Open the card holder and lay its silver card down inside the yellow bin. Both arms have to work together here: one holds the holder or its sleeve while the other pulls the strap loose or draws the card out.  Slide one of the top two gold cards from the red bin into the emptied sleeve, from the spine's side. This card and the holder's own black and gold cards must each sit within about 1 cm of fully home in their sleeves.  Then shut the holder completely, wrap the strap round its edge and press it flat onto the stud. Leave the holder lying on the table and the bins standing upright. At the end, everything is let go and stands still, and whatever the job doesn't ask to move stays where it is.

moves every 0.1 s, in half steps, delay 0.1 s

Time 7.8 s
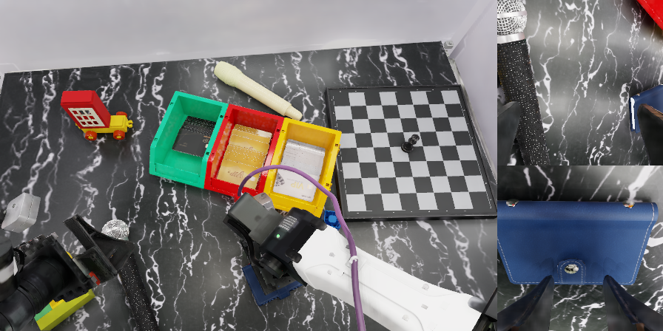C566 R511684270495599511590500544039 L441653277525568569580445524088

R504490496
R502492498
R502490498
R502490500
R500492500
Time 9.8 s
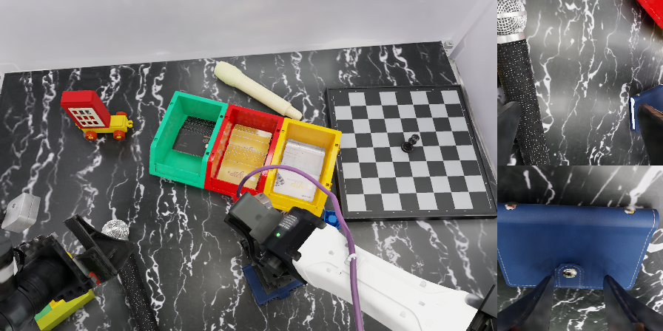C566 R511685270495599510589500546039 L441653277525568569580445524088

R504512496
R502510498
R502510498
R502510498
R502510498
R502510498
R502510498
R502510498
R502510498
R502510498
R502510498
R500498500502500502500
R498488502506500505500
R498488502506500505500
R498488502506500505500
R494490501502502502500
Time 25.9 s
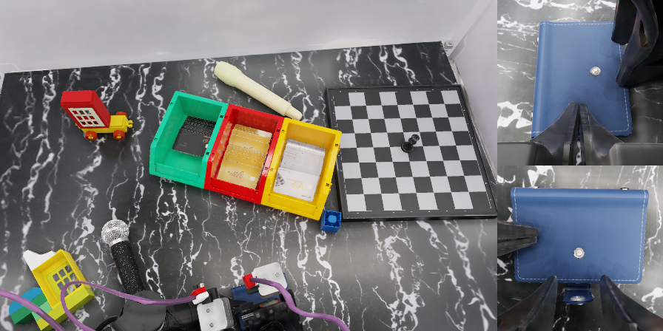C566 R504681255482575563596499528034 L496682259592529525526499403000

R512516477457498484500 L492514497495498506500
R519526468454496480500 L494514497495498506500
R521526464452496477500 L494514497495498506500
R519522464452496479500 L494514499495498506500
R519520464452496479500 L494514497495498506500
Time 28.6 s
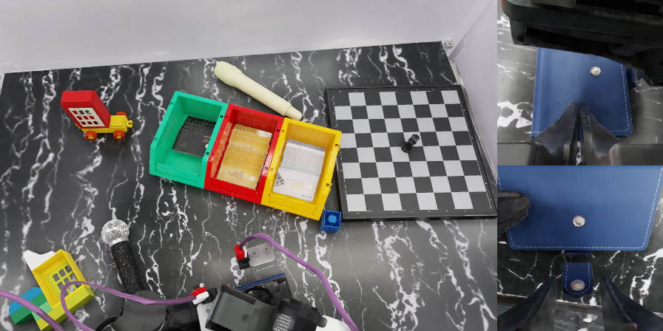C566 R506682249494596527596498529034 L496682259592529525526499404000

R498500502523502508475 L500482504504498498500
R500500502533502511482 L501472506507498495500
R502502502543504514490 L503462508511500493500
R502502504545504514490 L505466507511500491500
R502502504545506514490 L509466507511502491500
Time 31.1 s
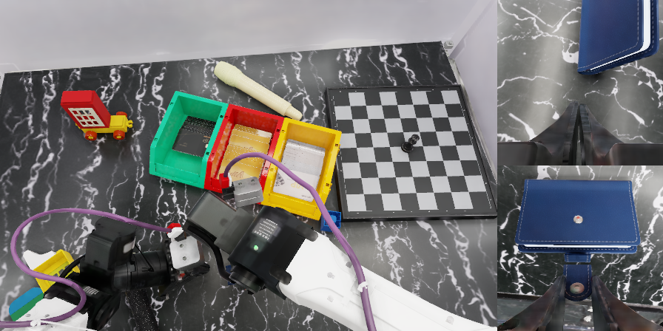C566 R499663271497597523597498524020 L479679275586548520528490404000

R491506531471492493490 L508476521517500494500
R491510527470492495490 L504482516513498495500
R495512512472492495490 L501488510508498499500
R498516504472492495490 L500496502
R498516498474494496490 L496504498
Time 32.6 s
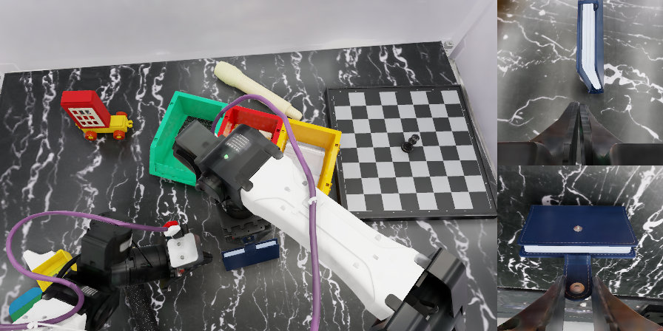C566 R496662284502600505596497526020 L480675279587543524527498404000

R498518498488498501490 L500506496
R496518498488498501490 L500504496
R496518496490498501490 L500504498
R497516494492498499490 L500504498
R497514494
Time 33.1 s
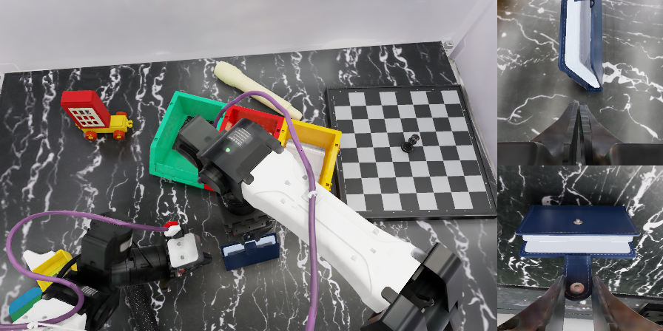C566 R496663285501600502596499526020 L480675279587543524527498404000

R498514496 L500504498
R498514496
R499514494
R499514494
R499514494
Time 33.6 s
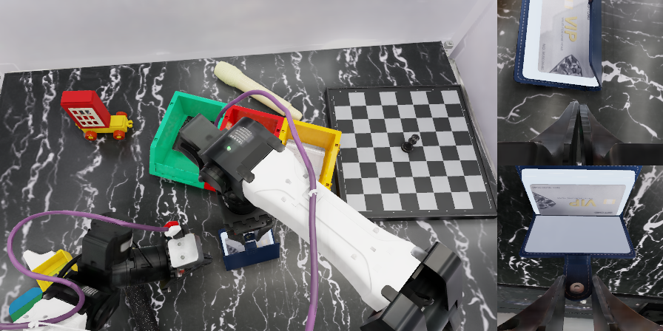C566 R496663285500600502597499526020 L480676278587543524527497404000

R498514496
R498514496
R499514494
R499514494
R498516500
R496516504
R495518508
R493518509
R493518507
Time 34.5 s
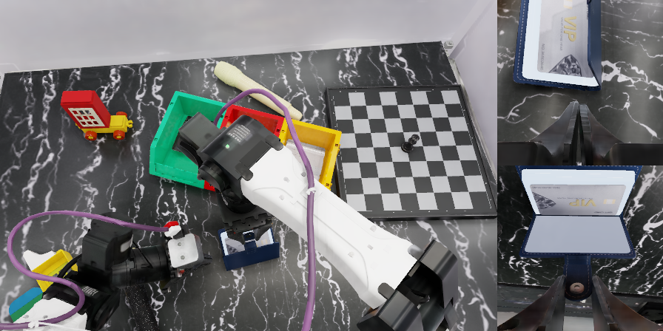C566 R496663286501600501596499527020 L480676278587543524527497404000

R493518505
R494518503
R494518503
R494518503
R493518505
R493518505
R493518505
R494518503
R494518503
R494518503
R494518503
R494518503
R491518507
R491520511
R491522515
R490522517
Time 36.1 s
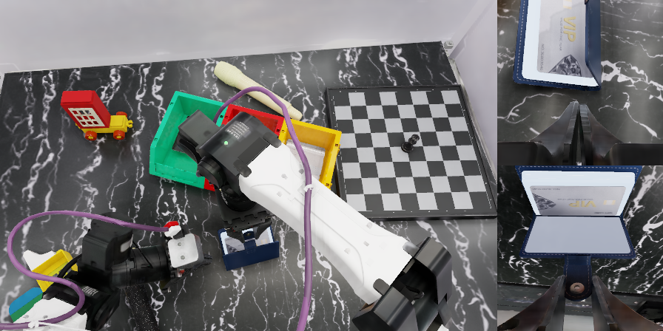C566 R496663286501600500596499527020 L480676278587543524527497404000

R491522515
R491520511
R491520507
R491520505
R491520505
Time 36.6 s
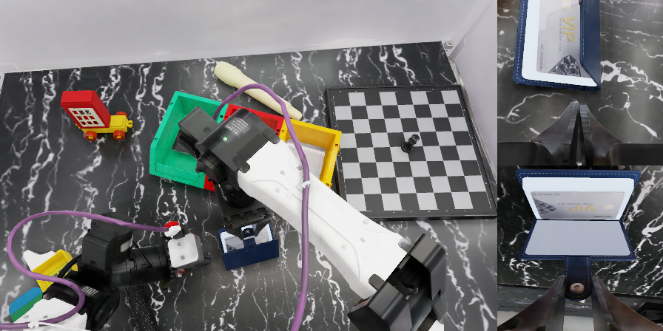C566 R495663287501600500596499527020 L480676278587543524527497404000

R491520507
R491520507
R493520507
R491520507
R491520507
R491520507
R493520507
R493520507
R493518505 L509502515
R494514503 L519506530
R494512503504500500490 L529508551
R494510501 L540498570
R496508502 L540496570508500497500
R498506502506500501490 L534500561508498497500
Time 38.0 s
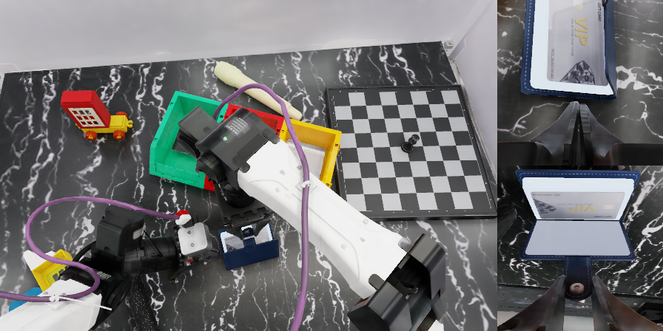C566 R495663287501600500596499527020 L483680283587545521527495404000

R498504502506500501490 L522510540506496499500
R498502500508500501490 L515514528506496499500
R498502498506500501490 L516512524508498499500
R498502496506500501490 L516514522508498497500
R502502478506500501490 L514508519508500499500
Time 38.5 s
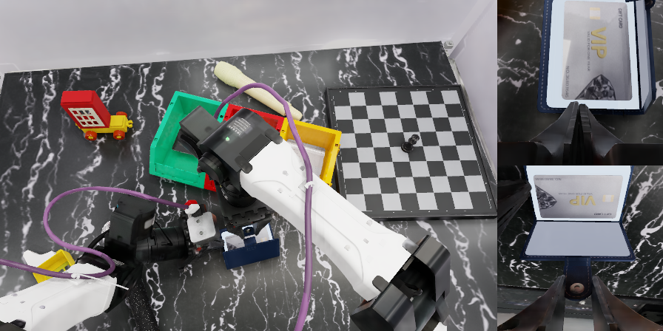C566 R496663288501600501596499526020 L485684288587544522527494404000

R508500461508500501490 L514506517508498499500
R512502441510498503490 L513506515508498503500
R513504423512496501490 L511506515508496505500
R514512419514496501490 L511506513506498505500
R513516431518496502490 L511506513506496505500
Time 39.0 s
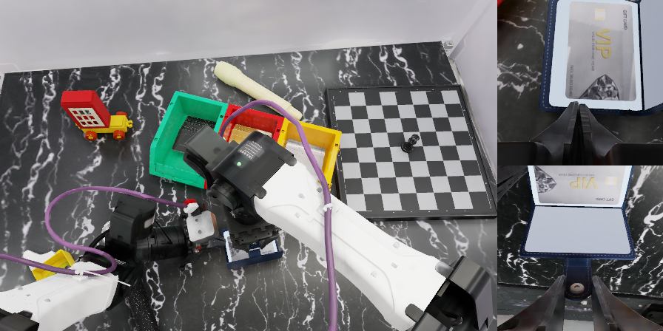C566 R498663280499600505597499525020 L486684288588542521526494404000

R504512462520498504490 L509506513506496505500
R498508482523500508490 L509504511506498505500
R492500497527502511490 L509502509506498505500
R492496499531504515490 L507502507
R487488505531504515490 L505500507
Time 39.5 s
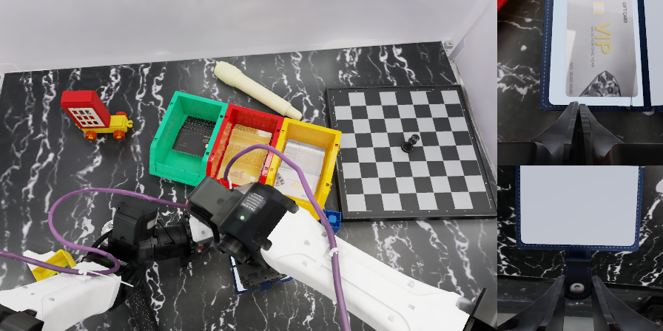C566 R503669267503600505596495529020 L486685289587543523528496404000

R485484507529504517490 L502500504
R483482506527504517490
R484484504525502516490
R484484502523502516490
R484484500523502516490
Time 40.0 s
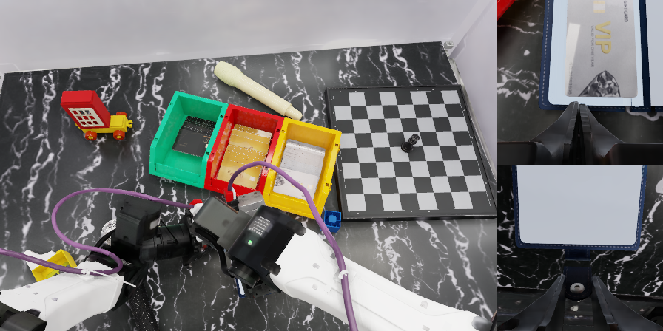C566 R504671265503599512596494528020 L487685290587543524528498404000

R482480504521502516490
R481476506519502516490
R481472510517502516490
R481472510515502515490
R481472510515502515490
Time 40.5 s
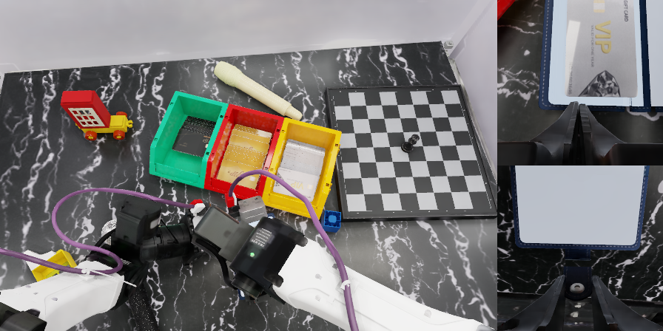C566 R504672264502599515596494528020 L487685290587543524528498404000

R481472510515502515490
R481474510515502513490
R483480506509500511490
R486492501503500508490
R488502495
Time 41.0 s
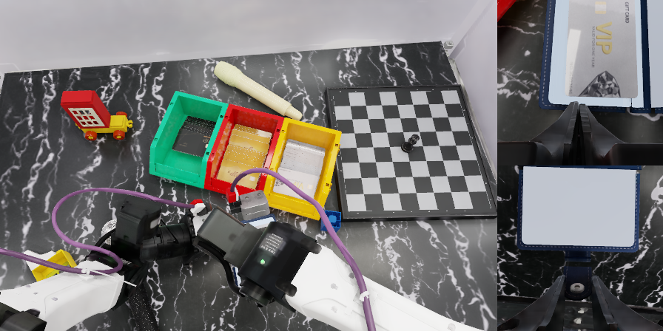C566 R503669267498597523597496526020 L487685290587543524528498404000

R489506493496498504490
R490504495
R490502497
R490502497
R490502497
R492502497
R492502497
R492502497
R492502497
R492502497
R494502497
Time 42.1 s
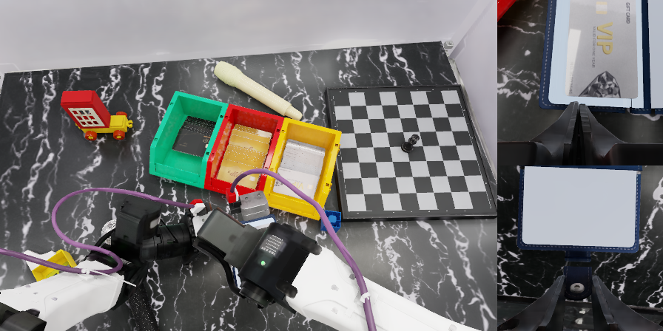C566 R503669266498597523597496526020 L487685290587543524528498404000

R494502499
R496502500
hold
hold
hold
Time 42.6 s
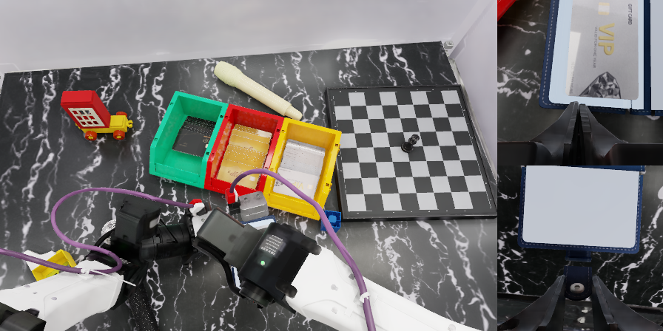C566 R502669266497598522597498526020 L487685290587543524528498404000

hold
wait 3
R503508494506500501490
R505518484510500503490
R506526478514500503490
R506524482518500506490
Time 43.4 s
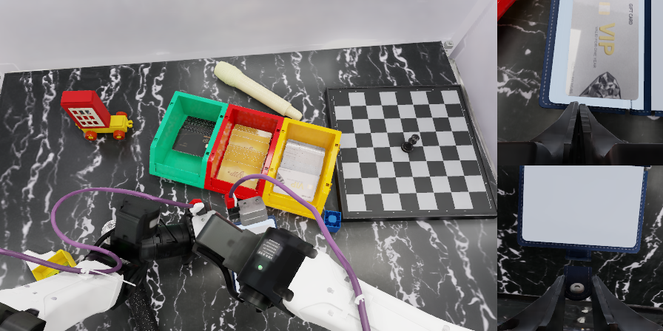C566 R503672263498598521596497527020 L487685290587543524528498404000

R505510494521502508490
R504502498521504510490
R506500501519504510490
R506500501517504508490
R506498501516504505490
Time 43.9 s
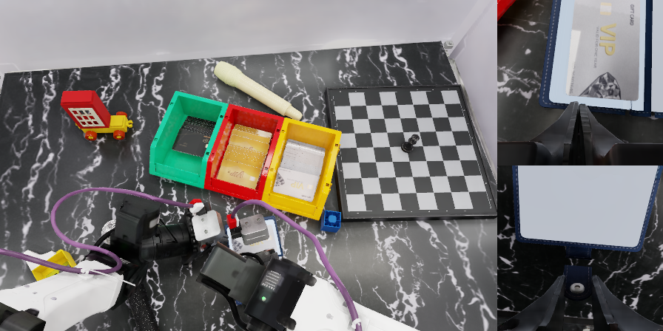C566 R503678260495596527596497527020 L487685290587543524528498404000

R508498501516504505490
R508496501516502505490
R510496501516502505490
R510490503514502503490
R512488503512502503490
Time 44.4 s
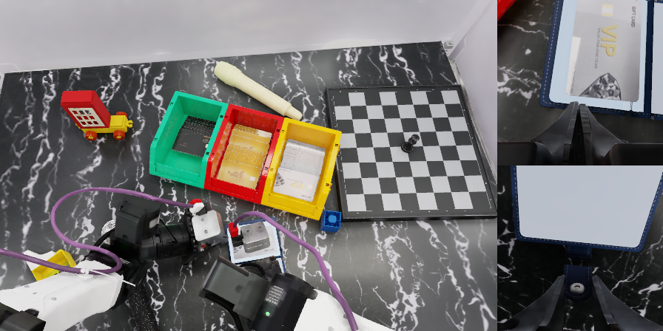C566 R503682259493595531596498527020 L487685290587543524528498404000

R512486505510504501490
R513486507508504501490
R513486507508504501490
R513486507508504501490
R513486507506504501490
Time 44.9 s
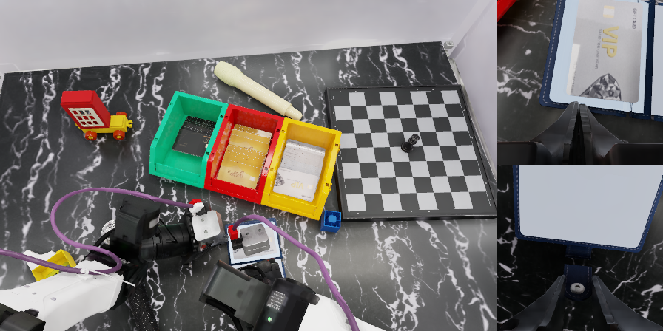C566 R502682259492594533596498528020 L487685290587543524528498404000

R514488505504504498490
R512494505
R512500505
R512502505
R512502505
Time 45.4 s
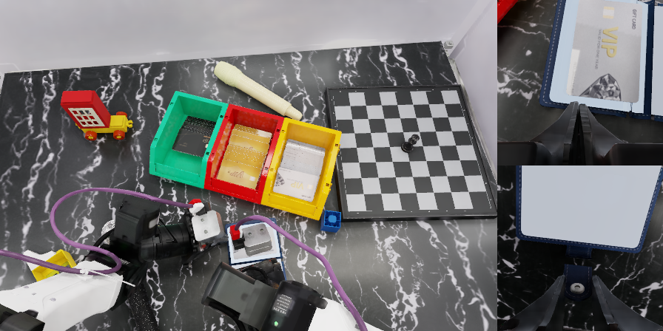C566 R503680259490593534596500528020 L487685290587543524528498404000

R512502503
R512502503
R510502503
R510502503
R510502501
R510502501
R508502501
R508502501
R508502501
R508502501
R508502501
R506502497 L499496508
R505502494 L497494510
R503502492 L497496510
R503502494 L497496510
R503502494 L499496508
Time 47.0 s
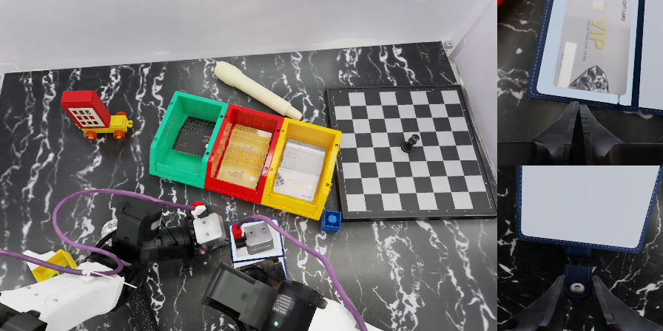C566 R503680260492593536597498526020 L487686289587544523527497404000

R502502496 L499494508
R500502496 L499496506
R498502496 L501496506
R498500496 L501496506
R496500496 L499496506
